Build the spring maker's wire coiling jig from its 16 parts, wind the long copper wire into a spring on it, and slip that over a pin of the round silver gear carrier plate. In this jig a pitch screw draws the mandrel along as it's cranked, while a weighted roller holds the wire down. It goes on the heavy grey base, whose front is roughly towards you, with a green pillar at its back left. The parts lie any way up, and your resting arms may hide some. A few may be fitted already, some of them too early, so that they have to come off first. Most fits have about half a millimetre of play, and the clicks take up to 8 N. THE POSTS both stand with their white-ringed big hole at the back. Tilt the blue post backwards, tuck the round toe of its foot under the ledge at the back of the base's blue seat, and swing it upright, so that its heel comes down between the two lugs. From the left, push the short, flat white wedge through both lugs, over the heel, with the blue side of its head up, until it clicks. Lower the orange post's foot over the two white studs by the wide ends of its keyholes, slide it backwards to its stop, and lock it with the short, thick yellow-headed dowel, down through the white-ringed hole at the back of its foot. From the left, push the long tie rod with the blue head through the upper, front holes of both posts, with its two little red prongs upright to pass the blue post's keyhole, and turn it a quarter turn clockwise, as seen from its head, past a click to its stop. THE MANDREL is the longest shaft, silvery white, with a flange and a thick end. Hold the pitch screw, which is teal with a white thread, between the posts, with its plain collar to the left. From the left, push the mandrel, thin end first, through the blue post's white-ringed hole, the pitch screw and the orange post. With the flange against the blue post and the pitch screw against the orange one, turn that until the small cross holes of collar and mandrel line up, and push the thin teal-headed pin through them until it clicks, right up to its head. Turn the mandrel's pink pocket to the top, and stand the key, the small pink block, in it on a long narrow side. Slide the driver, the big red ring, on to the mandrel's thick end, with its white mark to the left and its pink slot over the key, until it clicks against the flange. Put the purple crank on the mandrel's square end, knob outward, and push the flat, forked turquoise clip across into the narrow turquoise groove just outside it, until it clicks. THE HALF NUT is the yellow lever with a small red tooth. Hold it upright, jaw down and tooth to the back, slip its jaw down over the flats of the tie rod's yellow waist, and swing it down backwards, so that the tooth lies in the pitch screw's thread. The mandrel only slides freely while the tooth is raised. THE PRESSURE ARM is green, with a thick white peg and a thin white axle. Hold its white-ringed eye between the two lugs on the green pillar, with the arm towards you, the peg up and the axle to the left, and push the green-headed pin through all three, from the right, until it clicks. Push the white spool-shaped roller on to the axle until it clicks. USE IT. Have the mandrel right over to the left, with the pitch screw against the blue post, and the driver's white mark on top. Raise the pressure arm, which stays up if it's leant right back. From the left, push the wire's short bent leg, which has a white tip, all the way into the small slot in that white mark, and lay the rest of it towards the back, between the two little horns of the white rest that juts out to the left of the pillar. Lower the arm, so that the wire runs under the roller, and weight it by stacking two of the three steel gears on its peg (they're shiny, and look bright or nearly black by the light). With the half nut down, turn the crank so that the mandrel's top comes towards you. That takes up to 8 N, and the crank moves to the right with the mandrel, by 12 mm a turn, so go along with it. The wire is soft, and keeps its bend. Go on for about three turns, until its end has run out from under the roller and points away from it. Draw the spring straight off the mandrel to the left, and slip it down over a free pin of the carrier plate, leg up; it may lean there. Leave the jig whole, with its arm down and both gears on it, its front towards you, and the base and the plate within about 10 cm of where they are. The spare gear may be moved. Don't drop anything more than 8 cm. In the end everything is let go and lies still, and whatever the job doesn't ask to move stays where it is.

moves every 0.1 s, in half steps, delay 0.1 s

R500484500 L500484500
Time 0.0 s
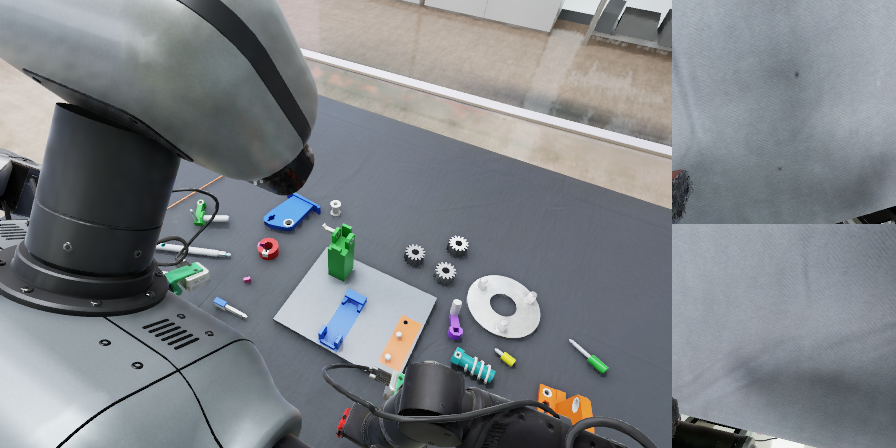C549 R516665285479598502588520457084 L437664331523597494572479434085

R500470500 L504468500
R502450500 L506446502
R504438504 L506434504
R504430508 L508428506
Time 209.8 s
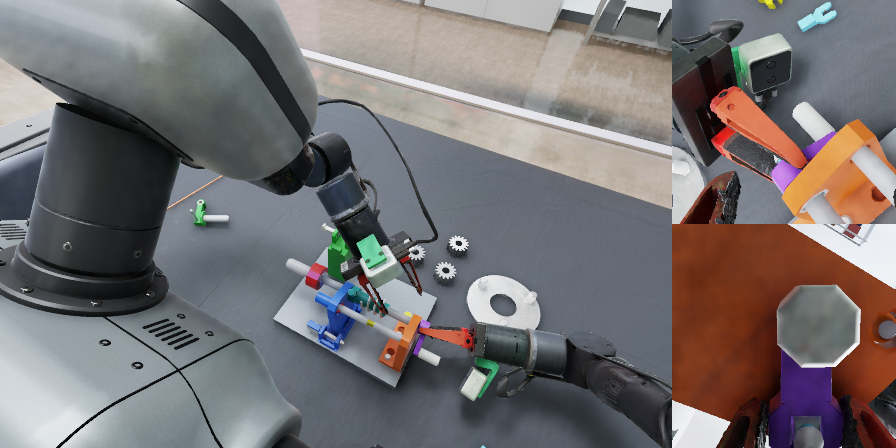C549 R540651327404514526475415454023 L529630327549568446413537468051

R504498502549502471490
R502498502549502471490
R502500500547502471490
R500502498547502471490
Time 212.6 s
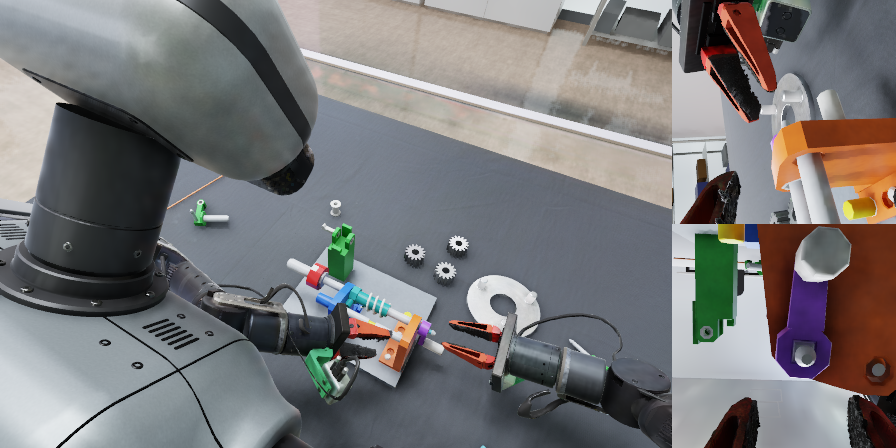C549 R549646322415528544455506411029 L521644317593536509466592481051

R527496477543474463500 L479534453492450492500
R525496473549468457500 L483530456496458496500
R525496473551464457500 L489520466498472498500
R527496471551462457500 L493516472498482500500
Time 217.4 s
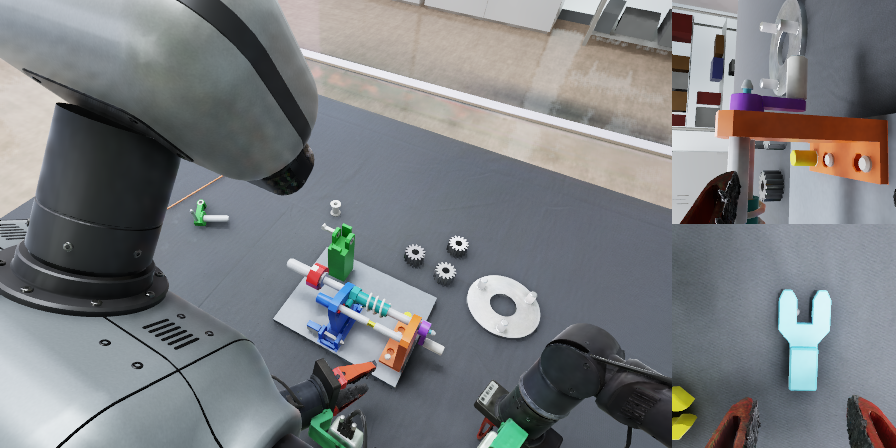C549 R562666287483597483430500572029 L517651308585530544483594469051

R488532496
R492524498
R494514500
R496506502
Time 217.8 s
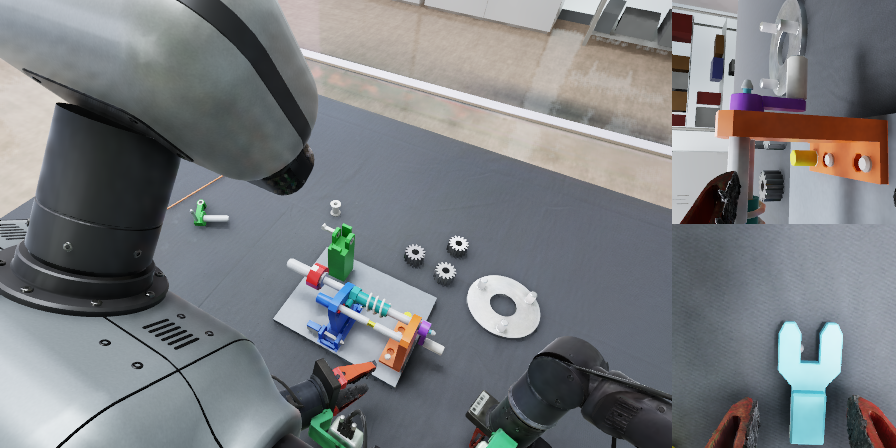C549 R561672285482597482430501571029 L517651308585530544483594469051

R498502504502500502471
R498500504502500502471
R500500502500502500484
R500500502500502500490
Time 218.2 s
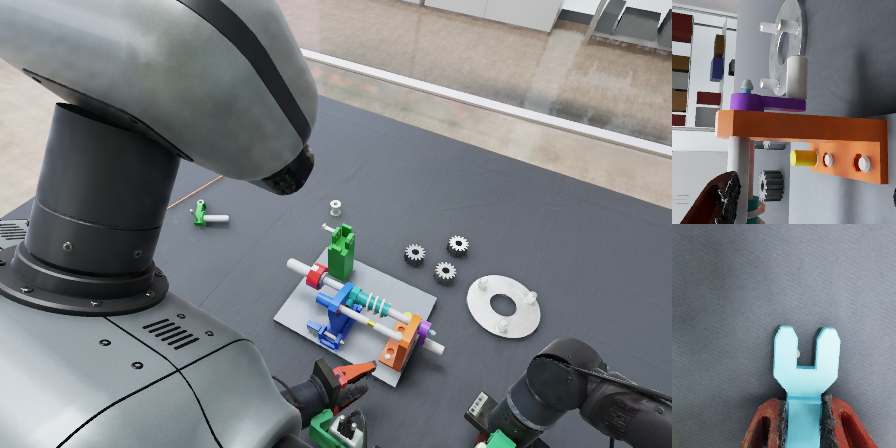C549 R561672285482597482430500571011 L517651308585530544483594469051

R500500502500500500490
R500500502500500500490
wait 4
R502482500
R502464496
R504460500500512500490
R506464502498522500490
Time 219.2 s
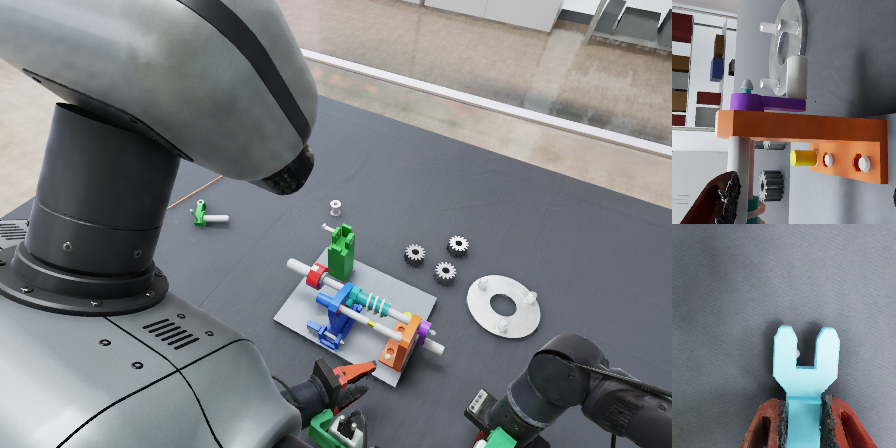C549 R560669286481596482430500572011 L517651308585530544483594469051

R508466506496540502490
R508464508494554504490
R510464514490566506490
R512464516486574506490
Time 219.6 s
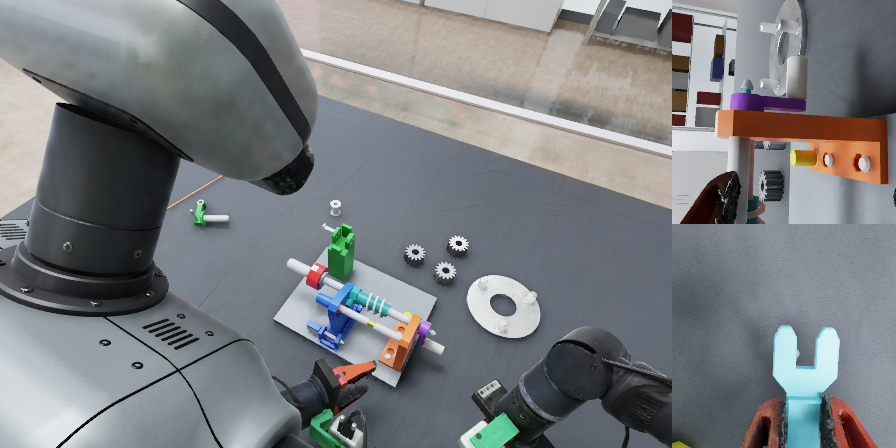C549 R559663287472595484455502589011 L517651308585530544483594469051

R509466522484574508490
R507468522484574510490
R505470524480574512490
R505472522478572513490
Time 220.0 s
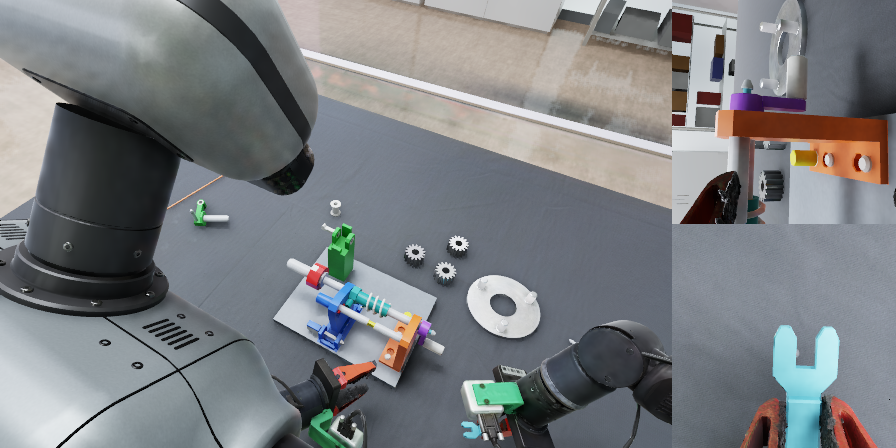C549 R559658290460591489499511599011 L517651308585530544483594469051

R505476524476570513490
R503476524474570515490
R501480524472570517490
R502482520470568519490
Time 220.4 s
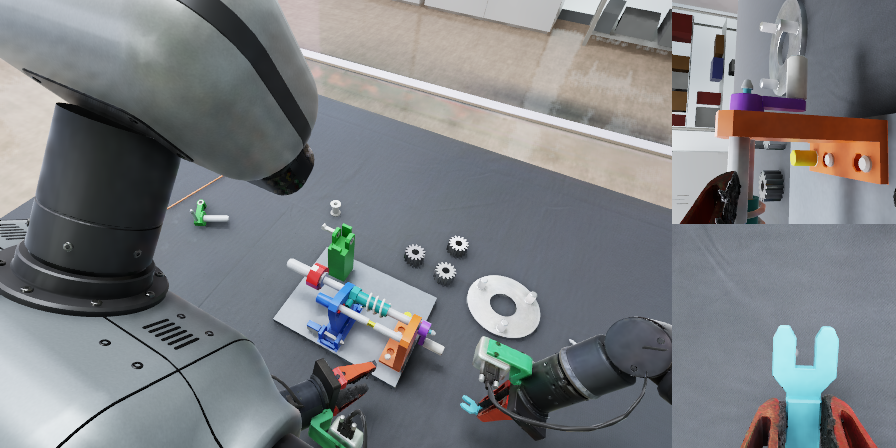C549 R558653296445584497549535580011 L517651308585530544483594469051

R502482520467566521490
R499484522467566521490
R497484524465564523490
R493486522463562527490
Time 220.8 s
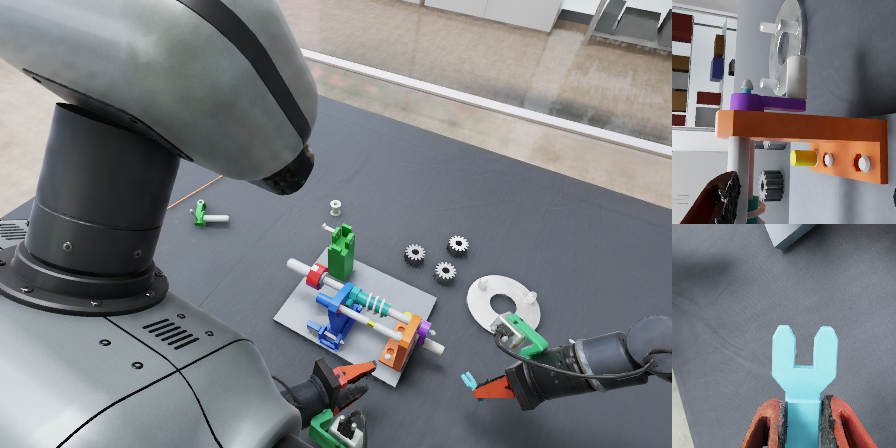C549 R557649302434575508571558540011 L517651308585530544483594469051

R495488522459560527490
R495488522459558529490
R493488524459556531490
R491490524457554533490
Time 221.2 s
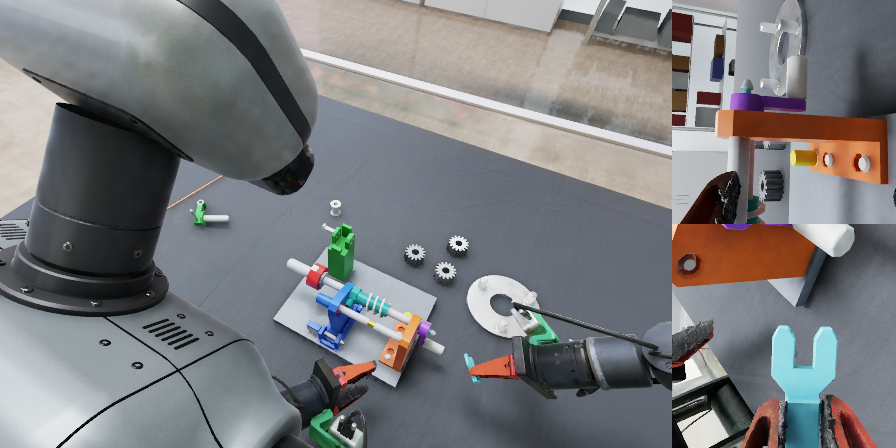C549 R556646307426564518564576490011 L517651308585530544483594469051

R489492524455552533490
R489492524455550535490
R487492524453548537490
R487494522453546539490
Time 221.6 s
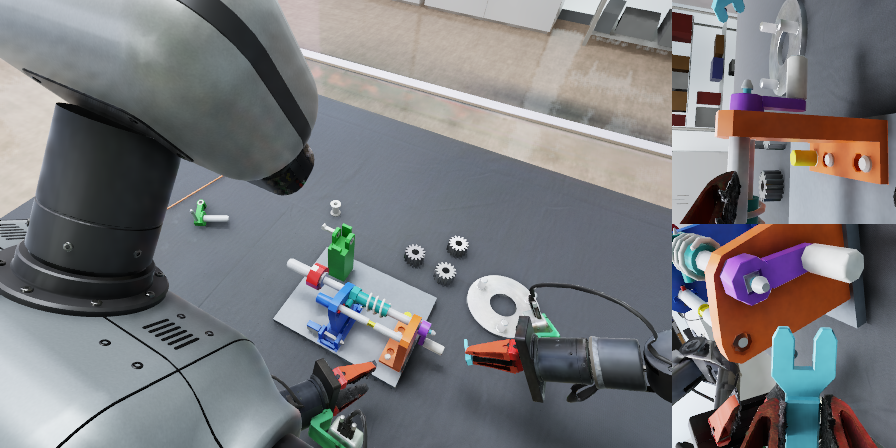C549 R554643312420553529532578446011 L517651308585530544483594469051

R485494524453544541490
R483494524451542543490
R481494524449540543490
R479496523449538545490
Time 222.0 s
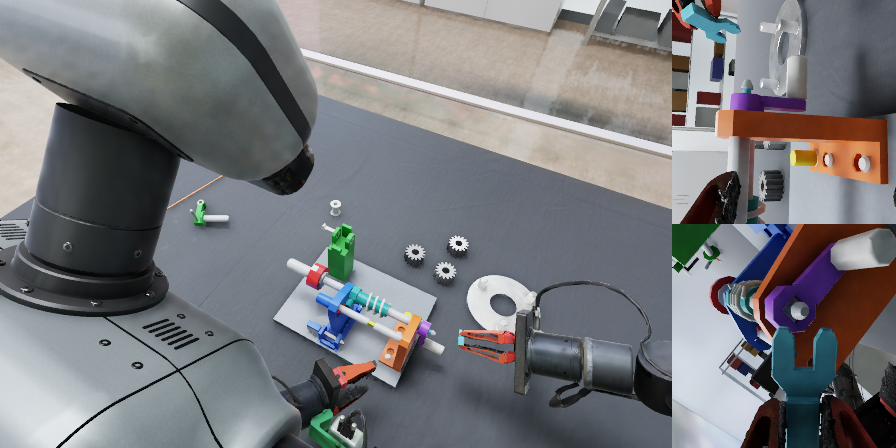C549 R552641318417541539489556418011 L517651308585530544483594469051

R475496521453532543490
R472496517455526543490
R472498515463520537490
R474500511469516529490
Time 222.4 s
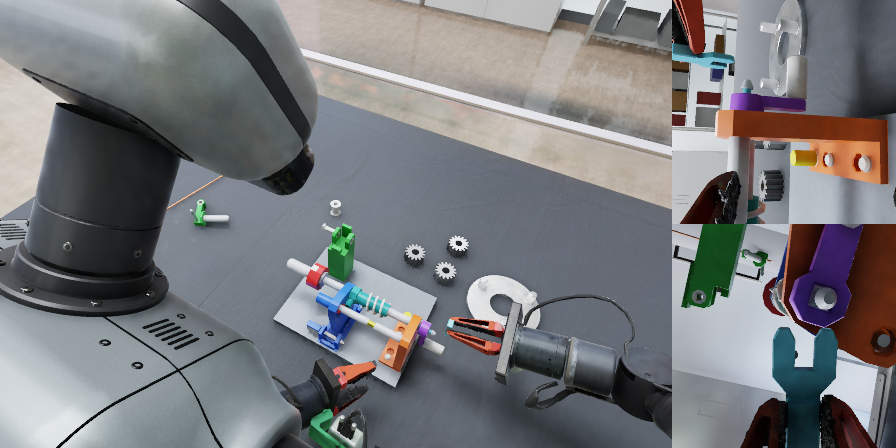C549 R548640323416530546458520411010 L517651308585530544483594469051

R480500508477510521490
R486500504486506516490
R492500500494502508490
R494500498
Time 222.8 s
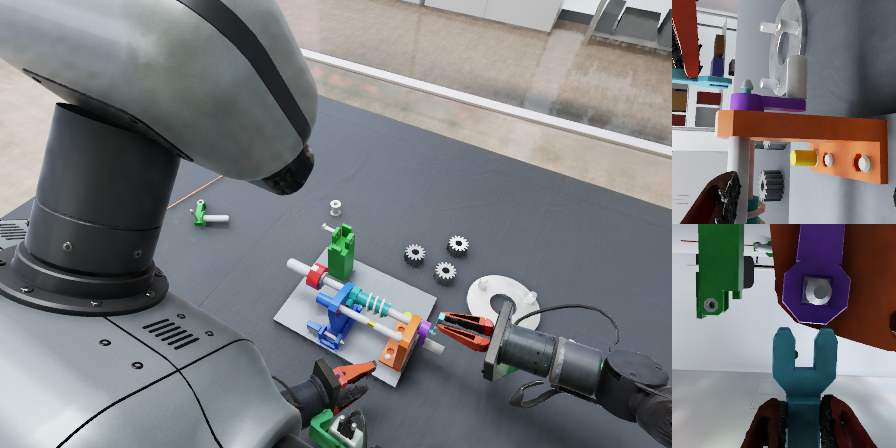C549 R545640325416525548451502413010 L517651308585530544483594469051

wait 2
R500506498
R498512498496500500490
R496510498
R498504498
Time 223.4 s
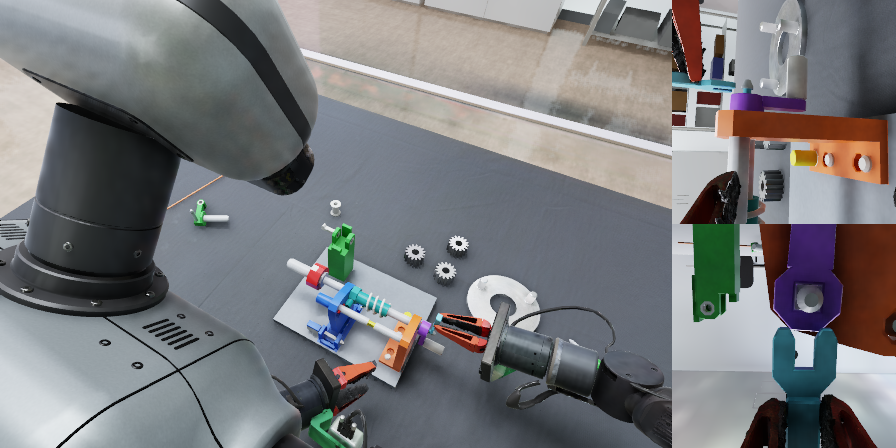C549 R544640325416525548451500413010 L517651308585530544483594469051

hold
hold
R496502500
R490504502
R492506502
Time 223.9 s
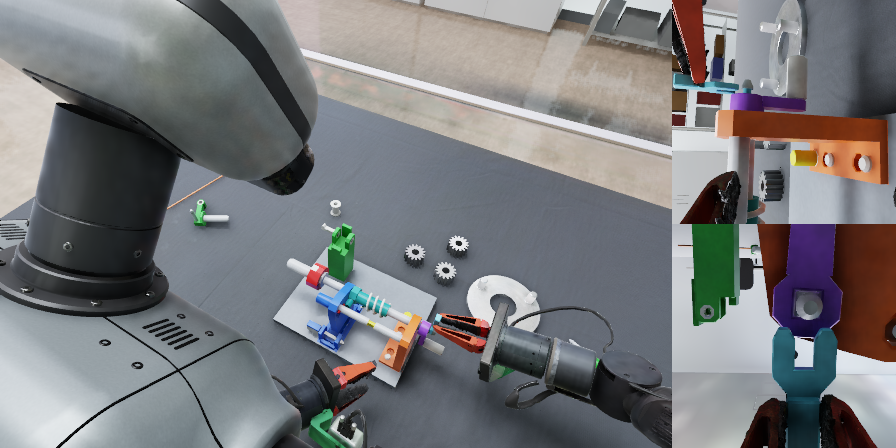C549 R544641325416526548450500413011 L517651308585530544483594469051

R496508500500498502490
R500508498
R498510498
R498506498
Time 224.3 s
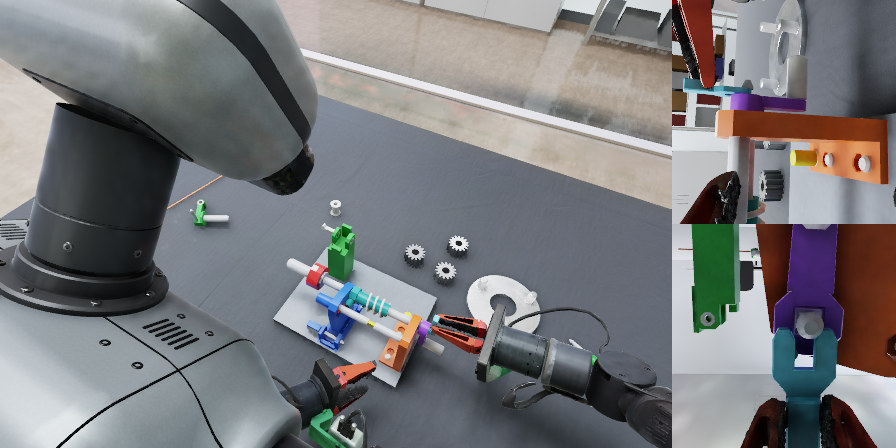C549 R544643325416526547451499413011 L517651308585530544483594469051

R496502498
R496500498
hold
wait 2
R498506498
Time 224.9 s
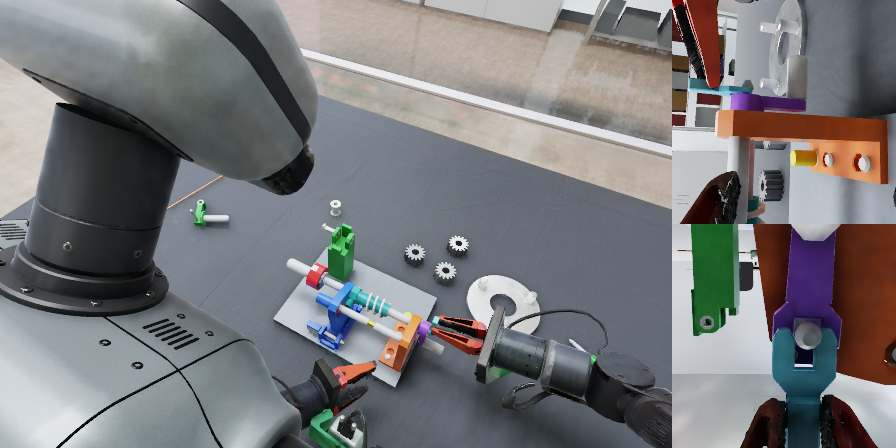C549 R544643325416526547451499413011 L517651308585530544483594469051

R500512500
R500516500
R500516498498502500490
R500516498498502498490
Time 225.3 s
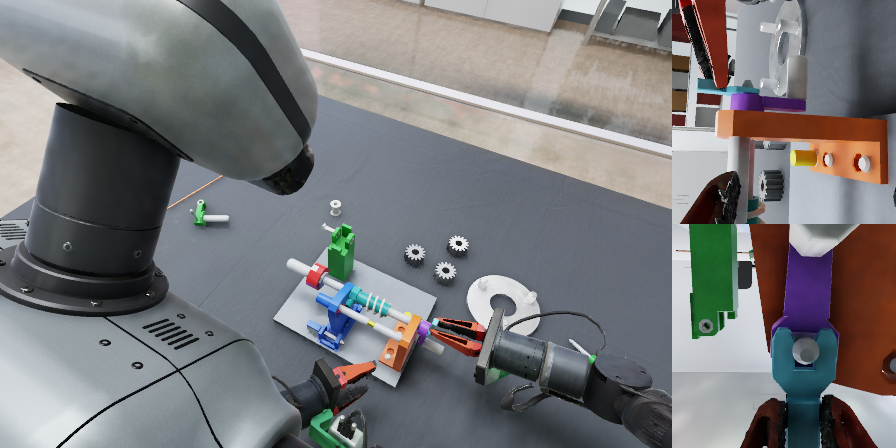C549 R544645325415525547451499413011 L517651308585530544483594469051

R502520498498502496490
R504522496498502494490
R506522496498502494490
R506520496498502494490
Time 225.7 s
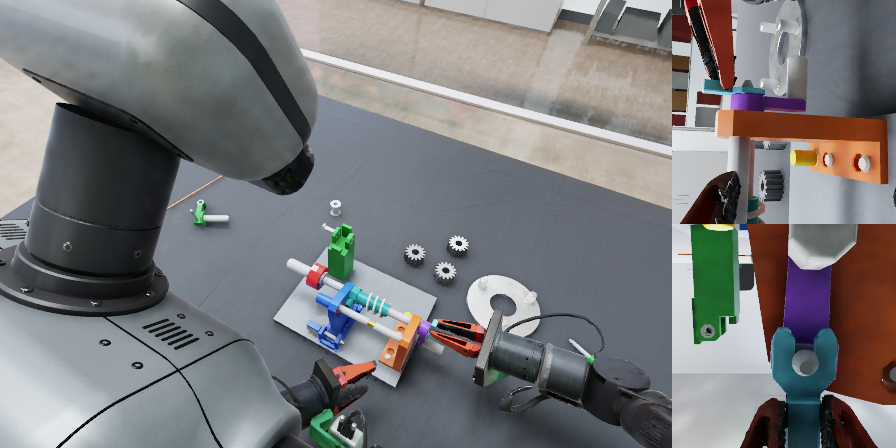C549 R544646325416525548450499413011 L517651308585530544483594469051

R506520496498502494490
R506520496498502494490
R506520496498502494490
R506520496498502494490
R506520496500502494490
R506520496500502494490
R506520496498502494490
R506520496498502496490
R506520496498502494490
R504506498500502498490 L488500506
R502490500502500500490 L478498513
R502492500500500500514 L457496527500500498500
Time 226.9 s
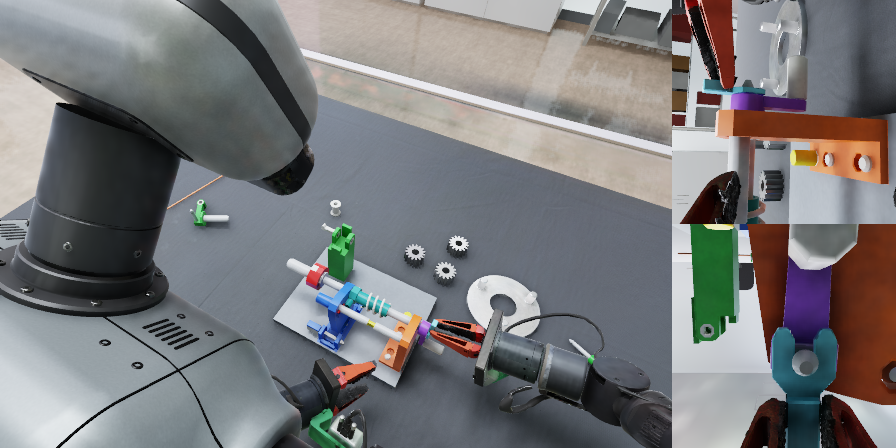C549 R544646325416525548451499413011 L516651308585530544483594469051

R504494500500500500508 L443498539
R504496500500500498505 L441500541
R504498500 L445500537
R520492492 L459498525
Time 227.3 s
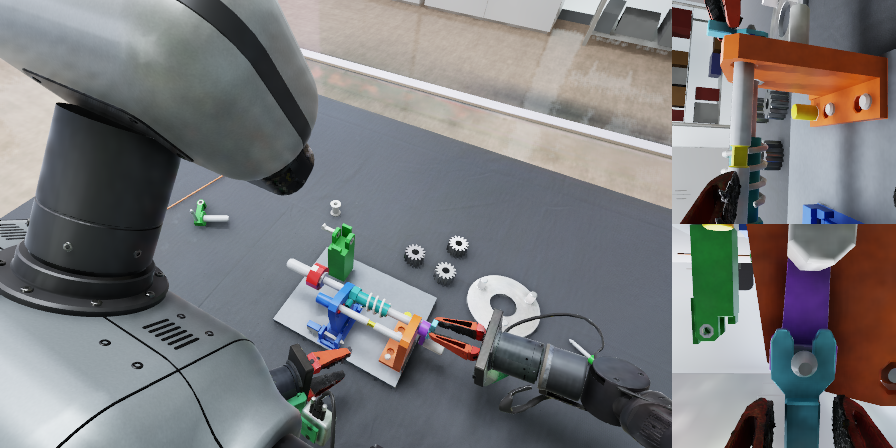C549 R544646325416525547451499413018 L507651314585530544483593468051

R536486487502502500500 L472498519
R553486475498502496509 L486498510
R563488468494504492509 L494496506
R575486448488506482506 L500496502
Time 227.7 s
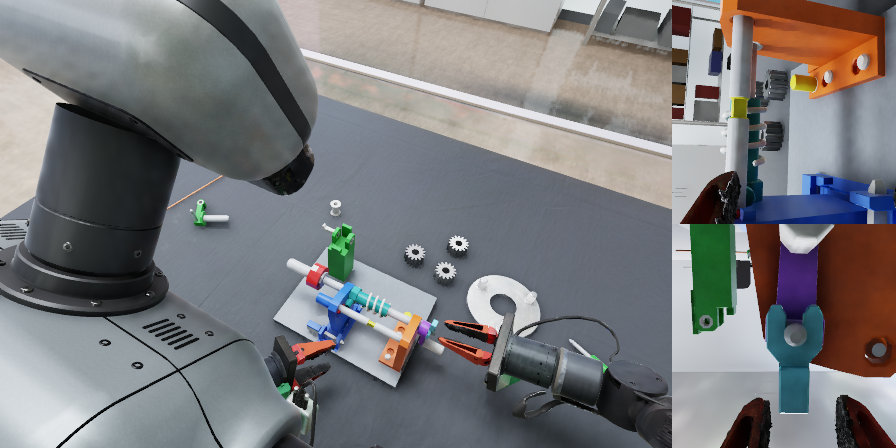C549 R547644322415525547452499413021 L502651317584531544483593468051

R586484430483506472500 L500494502
R600484406477508461500 L500494502
R609488395475512457500 L500496502
R609494385473514453500
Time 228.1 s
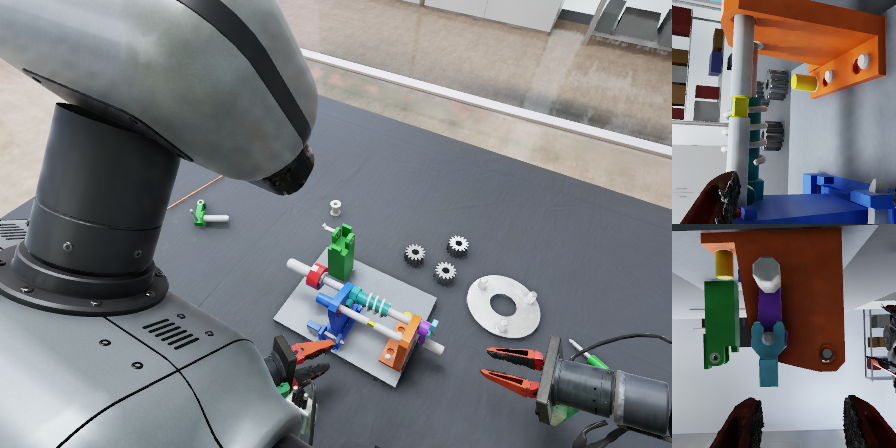C549 R563643308423548543448495414026 L502651317585530544483593468051

R607500381471514453500
R599506378471512451500
R595514378469514451500
R579524390471514453500
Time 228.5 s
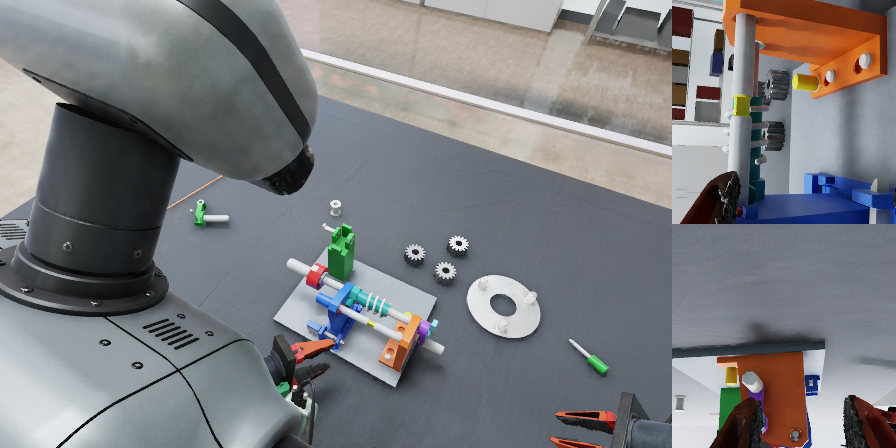C549 R581646286446577535441495419026 L502651317585530544483593469051

R566534402471512455500
R540542429475508465500
R521550453479506473500
R503544474486504484500
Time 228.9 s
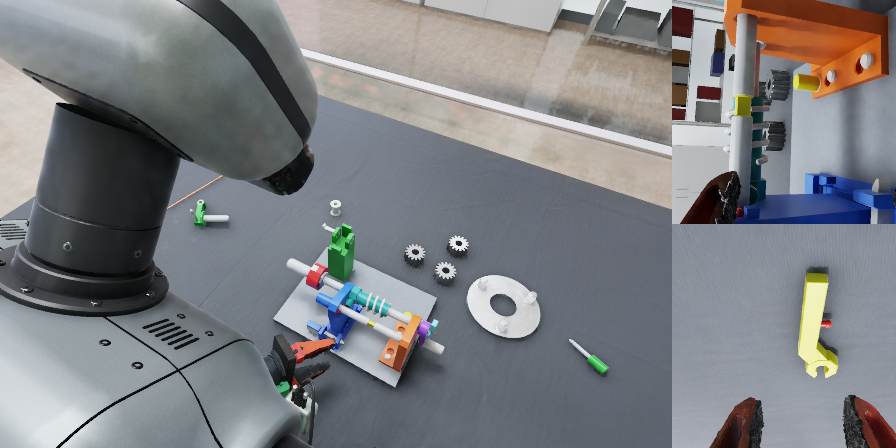C549 R593653270473594522434498425026 L502651317585530544483593469051

R492536490492500490500
R490520498
R494510500
hold
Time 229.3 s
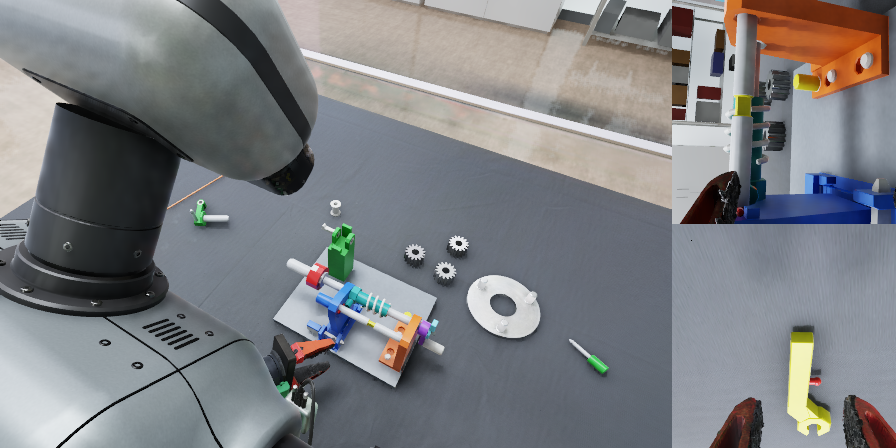C549 R593659268480596517433499425026 L502651317585530544483593469051

hold
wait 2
R498512502
R500524502
R492542504498502500500
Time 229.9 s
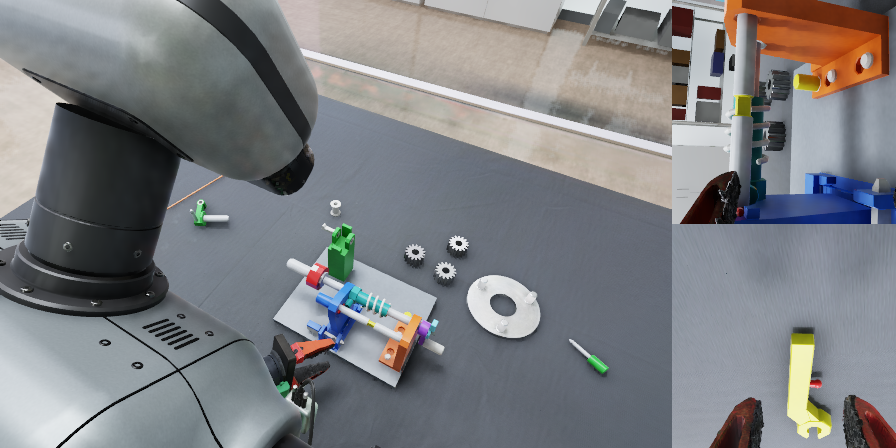C549 R593659268480596517434499425026 L502651317585530544483593469051

R488554506
R482552506
R484544504
R488532502
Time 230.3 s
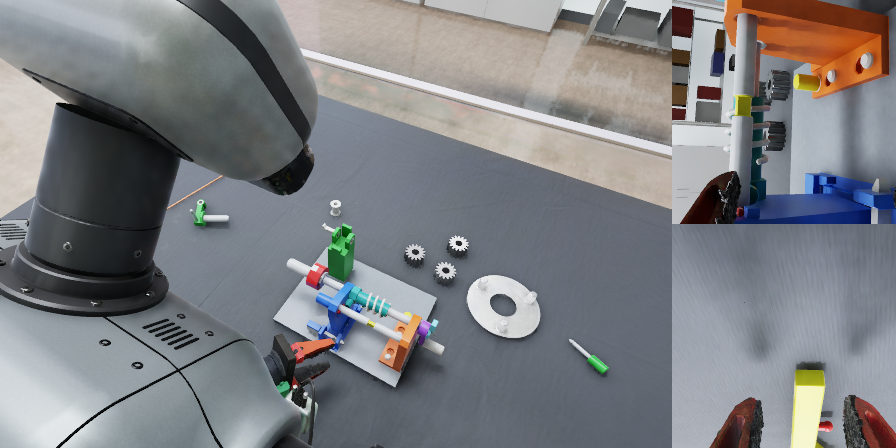C549 R591668269480596517433500426026 L502651317585530544483593469051

R492524502
R496512500
R498506500
R500502500500502500473
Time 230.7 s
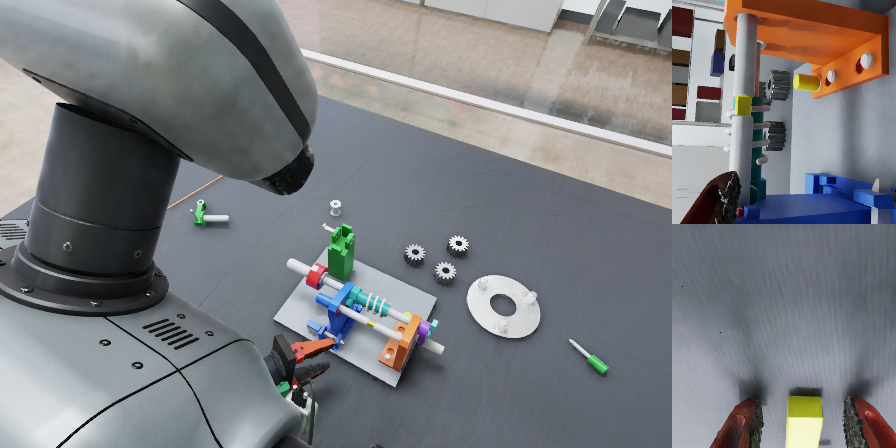C549 R589672270480596517433499426026 L502651317585530544483593469051

R502500500500502500473
R502500500500500500485
R502500500500500500490
R502500500500500500490
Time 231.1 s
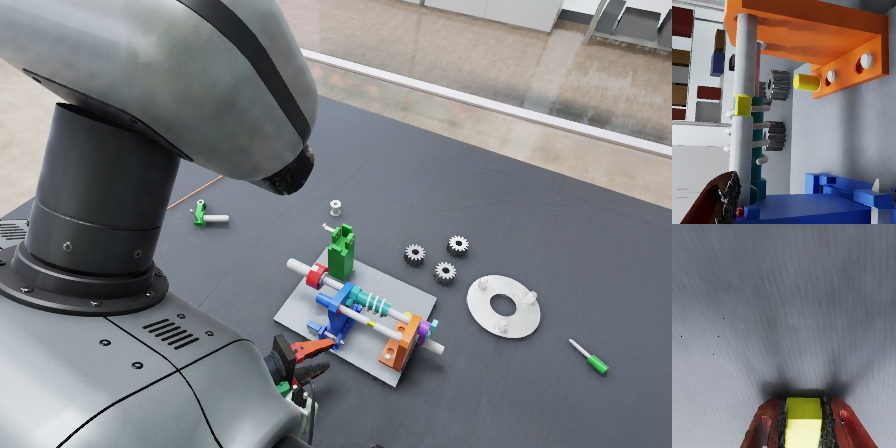C549 R589672270480596517433499426011 L502651317585530544483593469051

R502500500500500500490
hold
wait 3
R500482500
R498466502
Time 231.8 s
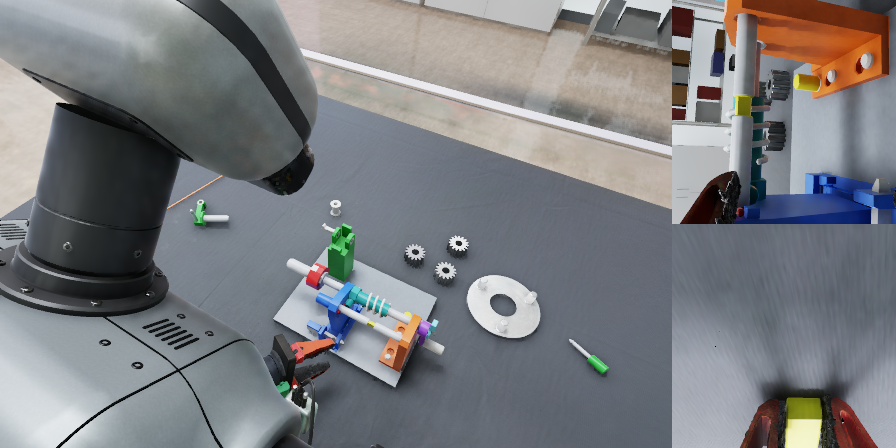C549 R590672270479596517433498426011 L502651317585530544483593469051

R498456506508492500490
R500454508514486498490
R494448512520474496490
R484442520528460495490
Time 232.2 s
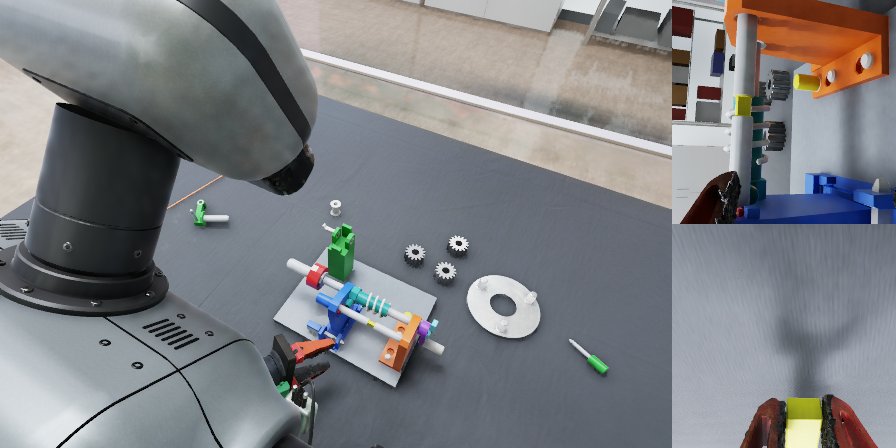C549 R589666271478596519440503420011 L502651317585530544483593469051

R469436531536450493490
R459432535538444493490
R451434541540442493490
R449436545544442491490
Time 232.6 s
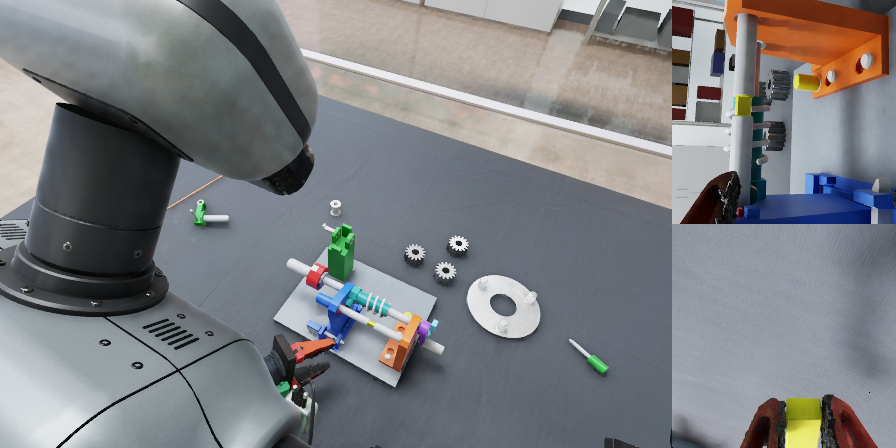C549 R581655276472591532476525406011 L502651317585530544483593469051

R443440549544440489490
R439442551544440489490
R437444552546442489490
R437446554548444489490
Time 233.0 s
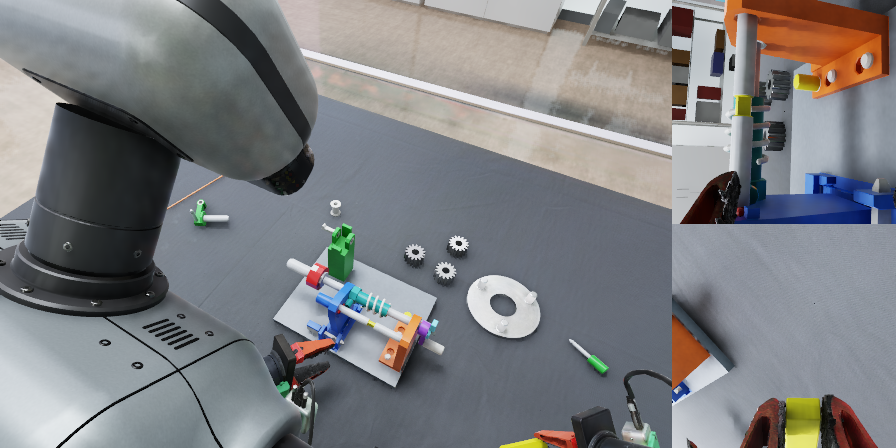C549 R570645285462582543520553418011 L502651317585530544483593469051

R433450554548444489490
R433450554548444487490
R431452554550444487490
R429454554552444487490
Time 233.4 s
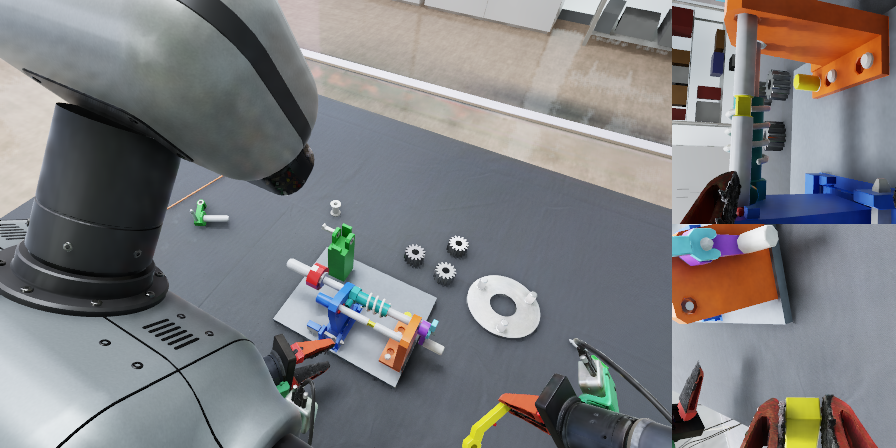C549 R559636294451571551555570454011 L502651317585530544483593469051

R427456554552446487490
R425456554554448487490
R425458554556448489490
R425460554556450489490
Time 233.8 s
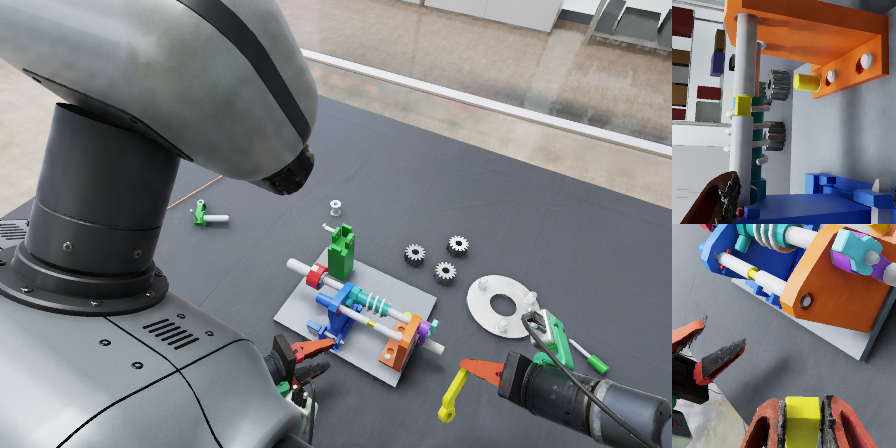C549 R546629304439558554571570506011 L502651317585530544483593469051

R427466556556454487490
R429468556558454487490
R425474552560456489490
R421478552560458489490
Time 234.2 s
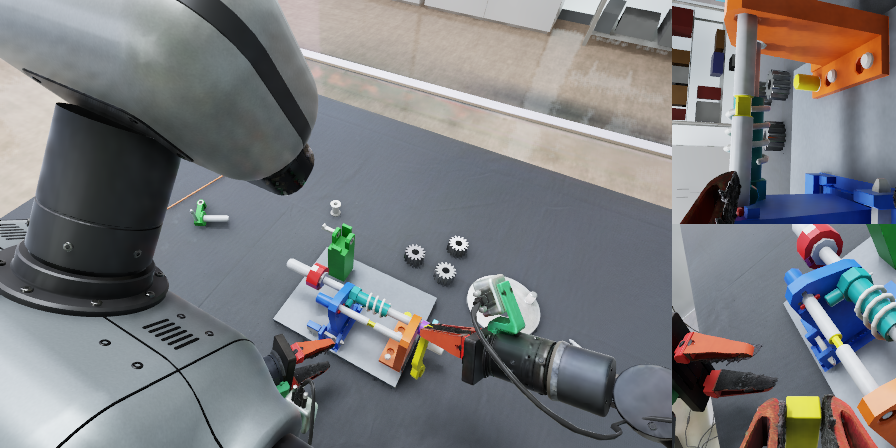C549 R533623314426543552568548556011 L502651317585530544483593469051

R425490546556464491490
R429496540552468493490
R447510529540478495490
R460516519530486497490
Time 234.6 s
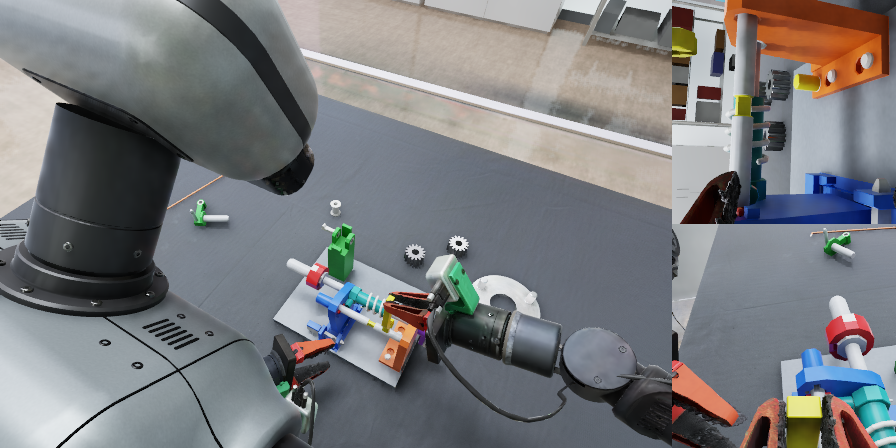C549 R522621323418530549554512583011 L502651317585530544483593469051

R476520509518494498490
R484518502508496500490
R490510498
R494502498
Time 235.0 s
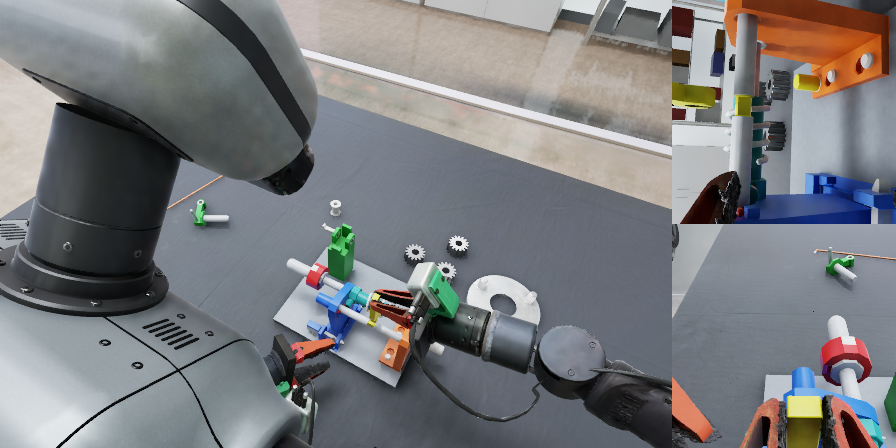C549 R518625325416527548550500587011 L502651317585530544483593469051

R496498498
R496498498
R496498498
R496498498
R496498498
R494504496
R490508496
R492506496
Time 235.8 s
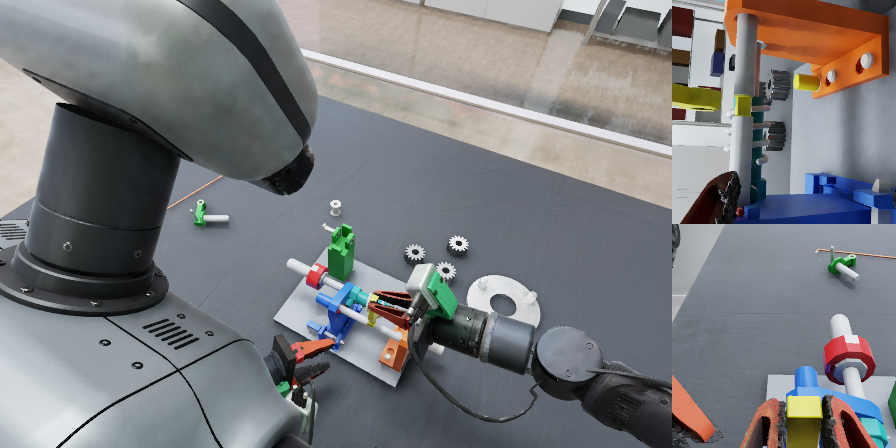C549 R518626325416526548550501587011 L502651317585530544483593469051

R494502498
hold
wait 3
R504502500
R508504502500502500490
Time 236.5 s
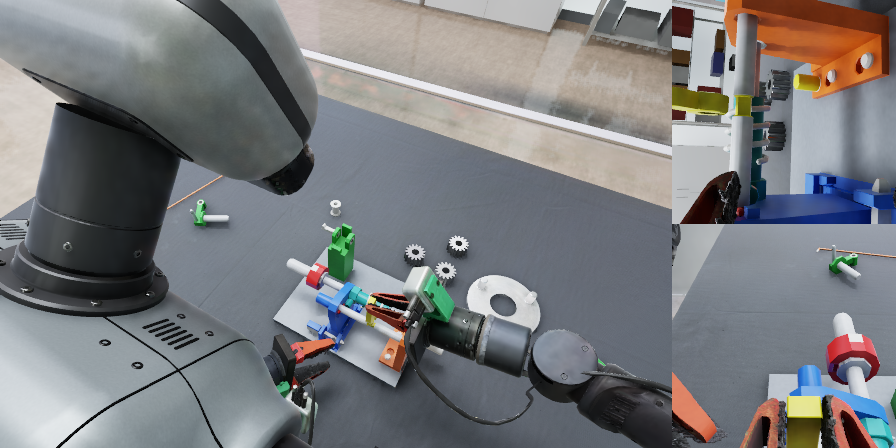C549 R517626324416526548550500587011 L502651317585530544483593469051

R506510502
R502514500
R498514498
R496514498
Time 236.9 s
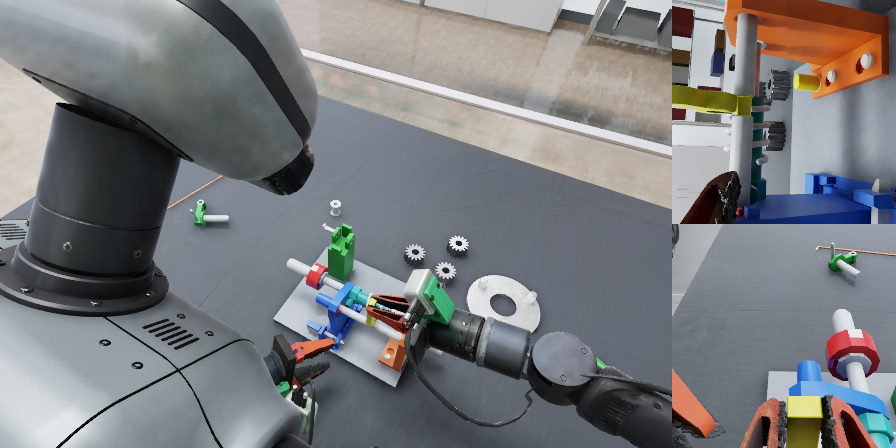C549 R517628324416526548550501586011 L502651317585530544483593469051

R500510498
R500506498
hold
hold
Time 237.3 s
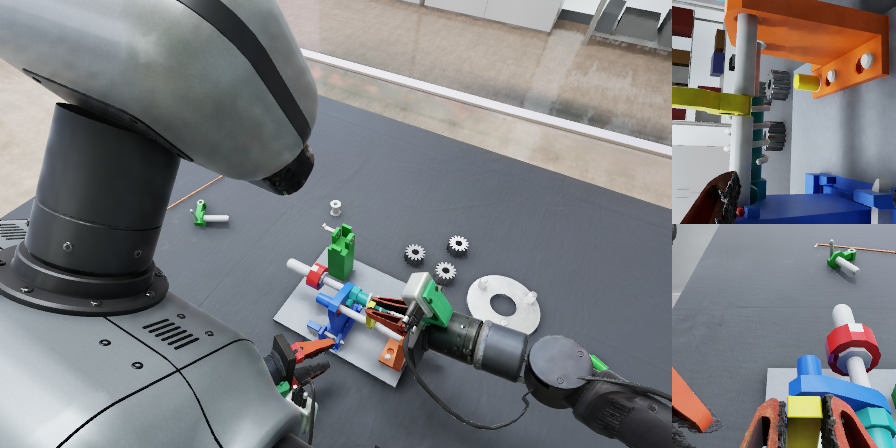C549 R517629324417526549551500586011 L502651317585530544483593469051

hold
R498508498
R500514498500498500490
R500512498
R500508498
R500504498
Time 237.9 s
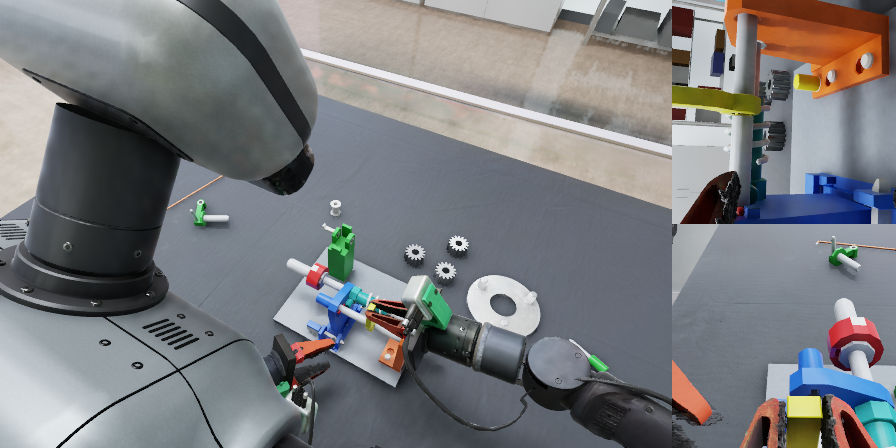C549 R517631324417526548550500586011 L502651317585530544483593469051

R502504498
hold
hold
hold
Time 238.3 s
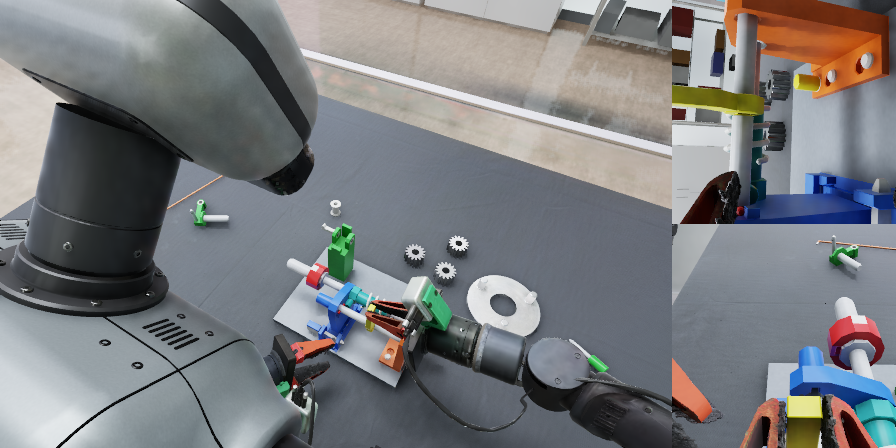C549 R518631324416526548550500587011 L502651317585530544483593469051

hold
R504498504492500504490
R508494510484500510490
R514494518470498519490
R517494524459498525490
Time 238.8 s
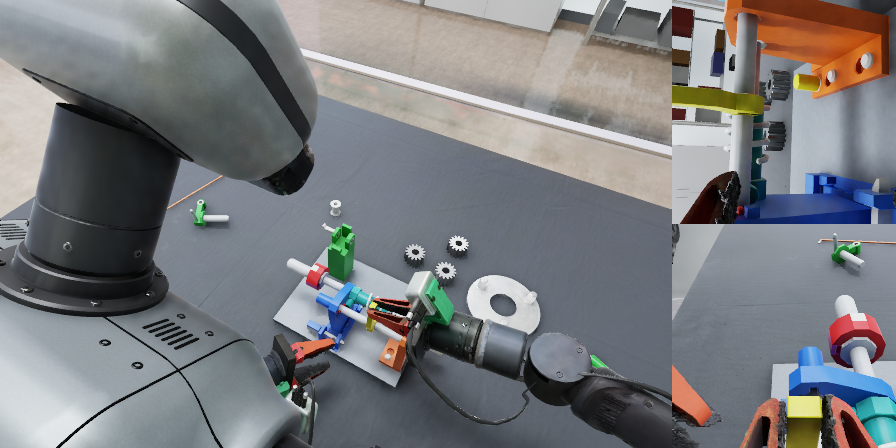C549 R519631326415526546550510586011 L502651317585530544483593469051

R517498532449498529490
R517502536441498533490
R515510536439496537490
R513516534439496537490
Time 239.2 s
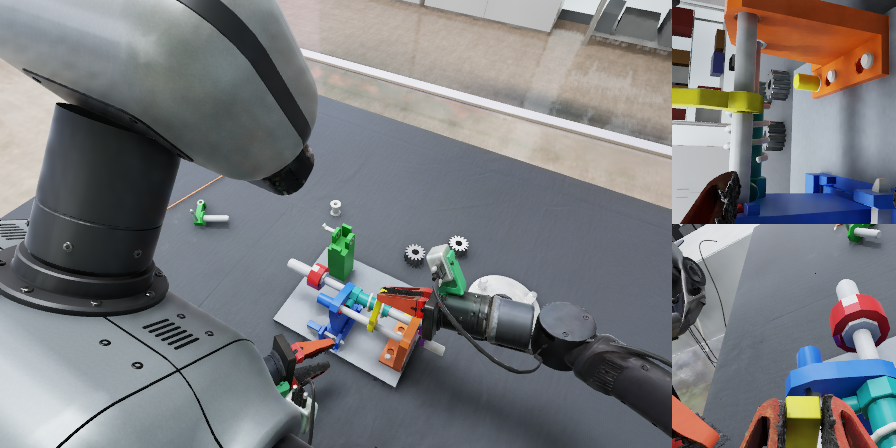C549 R523632332410522538544552573011 L502651317585530544483593469051

R511522532439496537490
R511524530439498539490
R507528526441498537490
R505528522443498535490
